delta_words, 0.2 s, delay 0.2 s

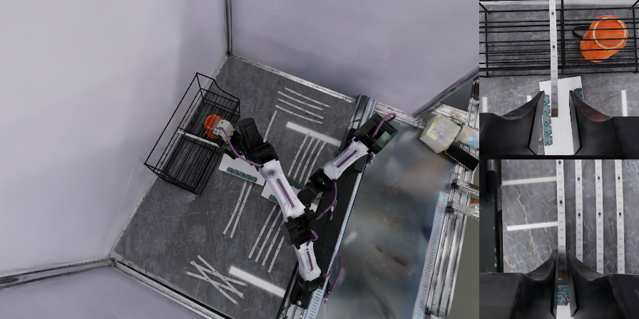R 222 1108 85, -38 58 -72, -88 0 47, 8. L -48 949 358, -71 62 34, 43 0 90, 31. Camera 1142, 1 95 31, 100 -1 0

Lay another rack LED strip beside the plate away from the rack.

R right 6 down 9 away 10 tipaway 1 cw 1 tipright 1 close 8 L left 1 down 7 tipnear 1 open 1
